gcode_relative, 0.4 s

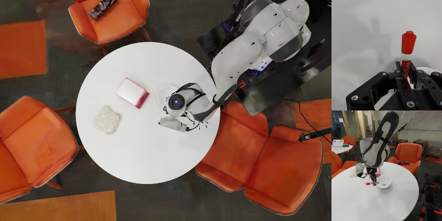R 577 33 110, -3 -1 -100, 65 -76 -1, 17. Camera 726 174 1297, -10 -15 -98, -84 54 0

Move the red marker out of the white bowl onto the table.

G91 G1 X12.9 Y53.6 Z-20.6 A-3.7 B4.5 C0.0 S0.2
